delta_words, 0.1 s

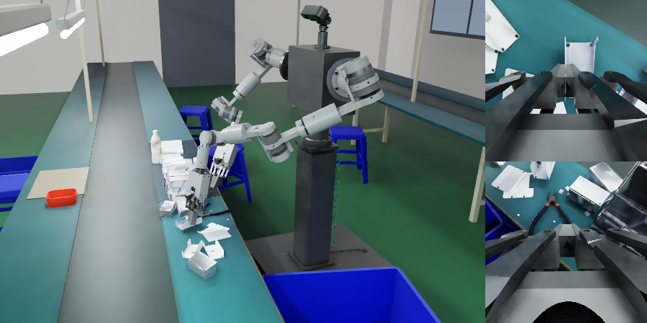R -131 821 1931, -33 82 -47, -82 0 58, 0. L -207 869 1676, -18 97 -17, -65 1 76, 1. Camera 915, 0 34 94, 100 0 0

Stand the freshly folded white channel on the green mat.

L left 19 up 7 near 4 cw 1 tipleft 1 close 1
